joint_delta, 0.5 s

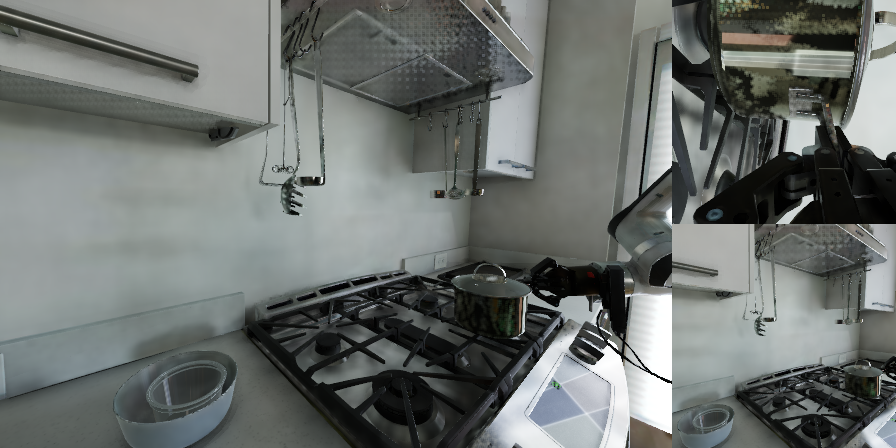R joints -6 2 -27 -139 87 97 -55, 528 -47 158, 58 80 -16, 5 16 98, 6. Camera 50 666 373, 93 -35 -9, -35 -94 2

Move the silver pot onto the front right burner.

R466533479552561488538494
